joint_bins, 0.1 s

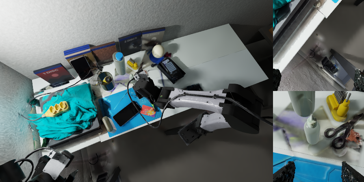R joints 31 91 45 -2 25 23, 371 -176 80, 73 -7 -68, -6 -100 4, 57. L joints 5 71 69 -81 18 68, 212 275 190, 14 -30 -94, -91 -42 0, 88. Camera 147 -1 768, 27 -19 -94, -56 -83 1

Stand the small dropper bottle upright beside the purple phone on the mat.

128 128 128 128 128 128 158 128 128 128 128 128 128 238
